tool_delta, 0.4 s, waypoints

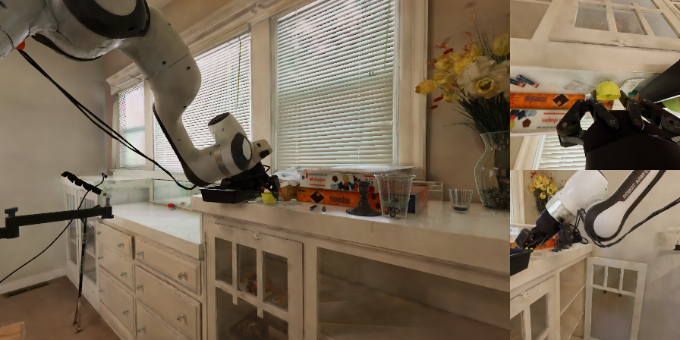R 49 121 882, 43 69 58, -80 0 60, 57. Camera 152, 0 4 100, 100 1 0

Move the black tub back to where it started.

R503499500500501501515
